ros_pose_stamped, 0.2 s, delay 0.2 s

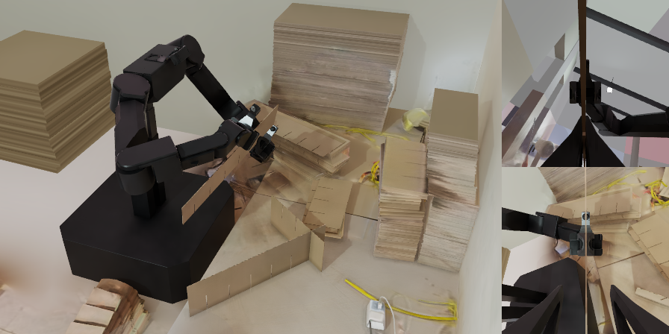R 398 -139 390, -1 85 -53, 92 -20 -34, 48. L 393 -8 301, 16 -59 79, -92 20 34, 1. Camera 908 -1529 1274, -28 78 -56, 94 34 0
right_pose: {position: {x: 0.3978, y: -0.1385, z: 0.3900}, orientation: {x: -0.729, y: -0.483, z: -0.261, w: 0.408}}
right_gripper: {position: 0.0485}
left_pose: {position: {x: 0.3934, y: -0.0079, z: 0.3013}, orientation: {x: 0.305, y: -0.115, z: 0.554, w: 0.766}}
left_gripper: {position: 0.0011}

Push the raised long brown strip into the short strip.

right_pose: {position: {x: 0.3978, y: -0.1384, z: 0.3899}, orientation: {x: -0.729, y: -0.483, z: -0.261, w: 0.408}}
right_gripper: {position: 0.0495}
left_pose: {position: {x: 0.3927, y: -0.0047, z: 0.2975}, orientation: {x: 0.310, y: -0.118, z: 0.553, w: 0.764}}
left_gripper: {position: 0.0000}
